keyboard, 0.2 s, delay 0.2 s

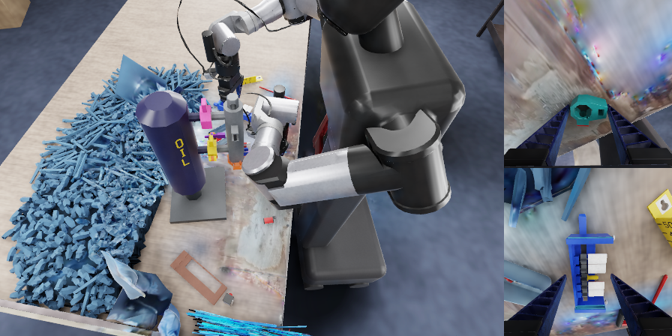R -73 836 847, 0 100 0, 45 0 90, 76. L 76 873 561, -1 100 -1, 72 1 69, 65. Camera 887, 0 85 53, 100 0 0

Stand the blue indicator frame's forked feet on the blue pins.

R> f6
